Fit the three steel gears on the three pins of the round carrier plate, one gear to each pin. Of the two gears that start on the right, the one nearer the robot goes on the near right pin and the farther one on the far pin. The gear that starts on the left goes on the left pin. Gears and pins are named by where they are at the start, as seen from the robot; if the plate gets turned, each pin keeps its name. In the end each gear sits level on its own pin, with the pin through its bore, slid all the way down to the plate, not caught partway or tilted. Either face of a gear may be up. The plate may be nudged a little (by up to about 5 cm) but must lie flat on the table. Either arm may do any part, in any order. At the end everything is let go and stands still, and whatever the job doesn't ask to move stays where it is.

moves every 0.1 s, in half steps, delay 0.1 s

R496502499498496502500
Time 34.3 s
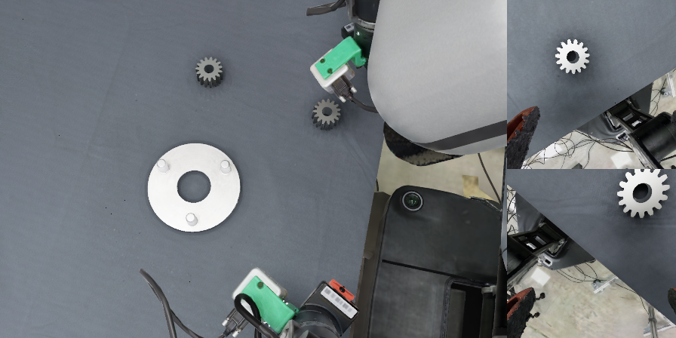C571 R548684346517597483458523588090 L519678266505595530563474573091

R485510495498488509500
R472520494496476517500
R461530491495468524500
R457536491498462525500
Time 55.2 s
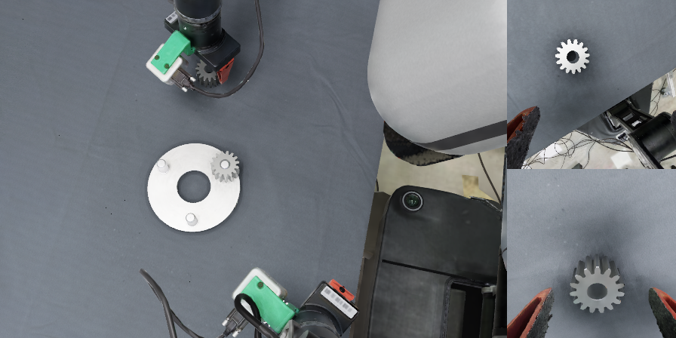C571 R486698363498600497428500569064 L519678266505595530563474573091

R502530498
R503532497
R505522497500500498466
R503510497500500500466
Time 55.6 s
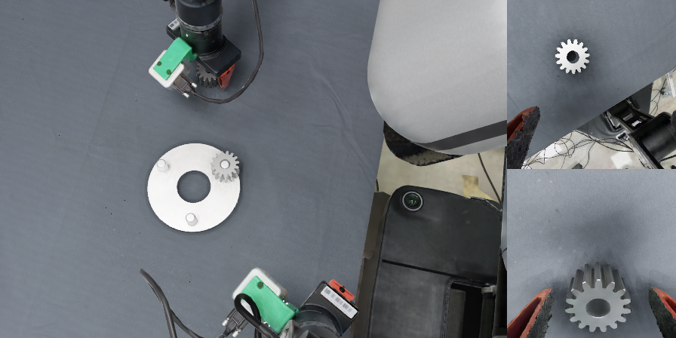C571 R486702363498600497428501569058 L519678266505595530563474573091

R502504498500500500479
R502504498502500500489
R502502498502500500489
R502502498500500500489
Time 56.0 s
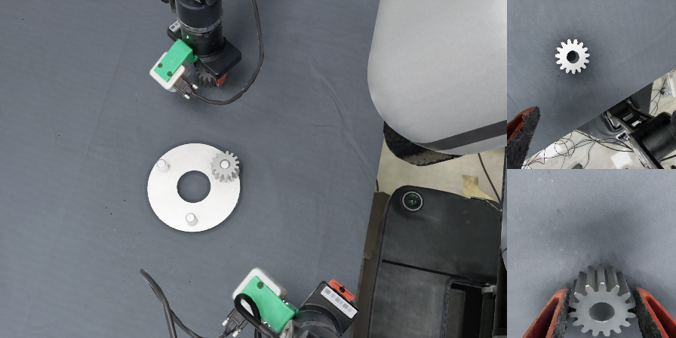C571 R486703363498600497428501569042 L519678266505595530563474573091

R502490498
R502478498
R494462485
R485448471
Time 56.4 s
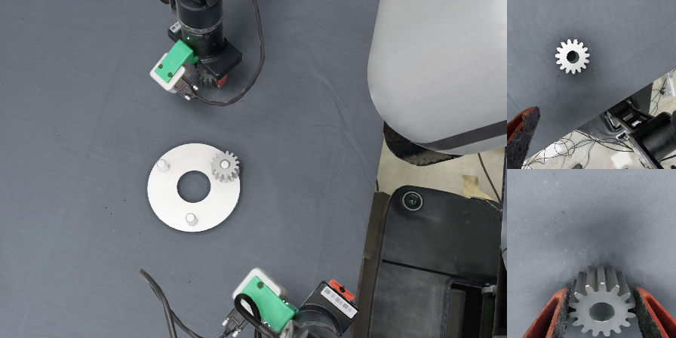C571 R487702362499600497428501570042 L519678266505595530563474573091

R475442461
R475440454
R483458471
R489478488
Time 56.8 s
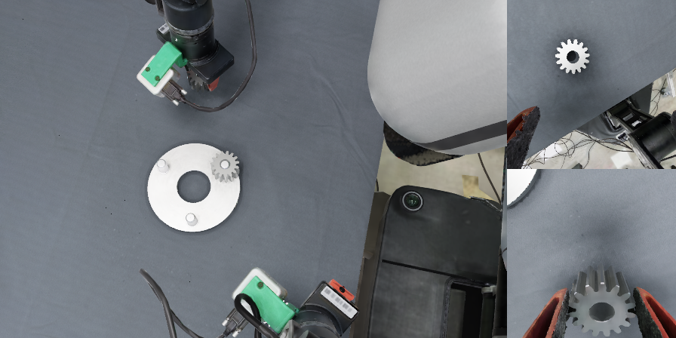C571 R484693355499600497429501570042 L519678266505595530563474573091

R498490498
R498492502
R499492504
R499492504
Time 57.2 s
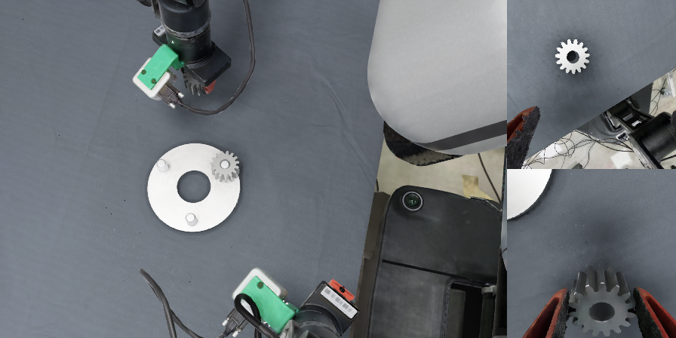C571 R483692354498600497428501569042 L519678266505595530563474573091

R498494502
hold
hold
hold
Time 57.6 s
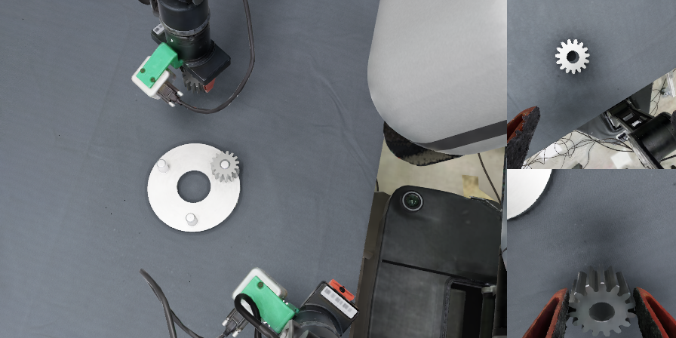C571 R483691354498600497428501569042 L519678266505595530563474573091

hold
R491502486500496500490
R471504445500484500490
R449506393500470500490
R441502351498464500490
R452498343496464501490
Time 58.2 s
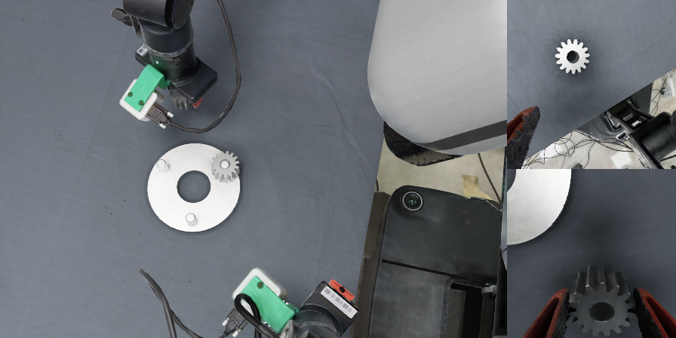C571 R477692344499600498420500560042 L519678266505595530563474573091

R472496379498472500490
R490496437500486500490
R497498478
hold
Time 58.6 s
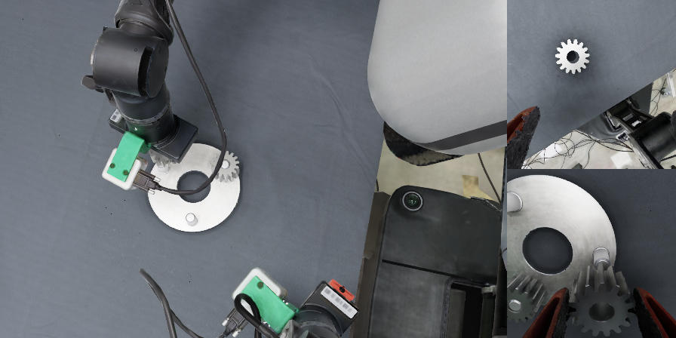C571 R472692325499600497412501547042 L519678266505595530563474573091

R496500501
hold
hold
hold
hold
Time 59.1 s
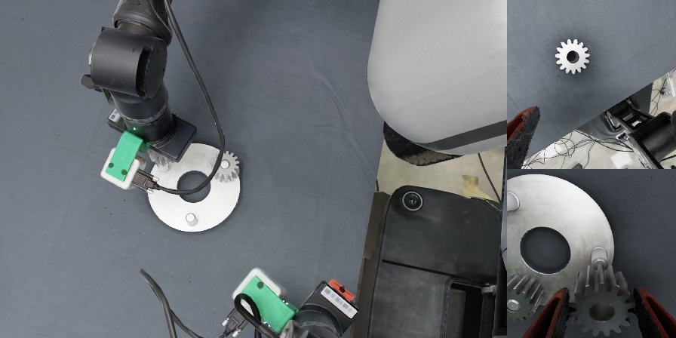C571 R471692326499600497412501548042 L519678266505595530563474573091

hold
R499502496
R497504495
R498504492
R498506492
R498506492
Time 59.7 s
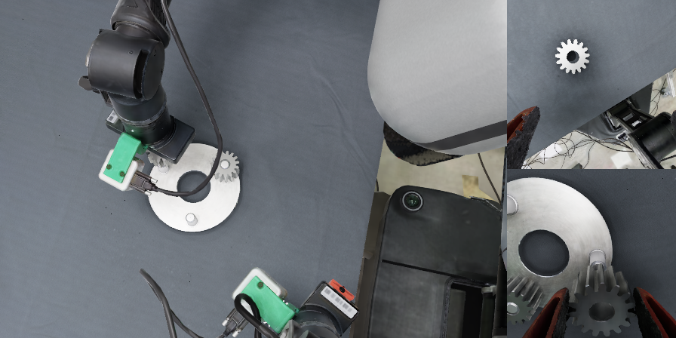C571 R471692325499600497412501548042 L519678266505595530563474573091

R500506492
R500508492
R500508492
R500508492
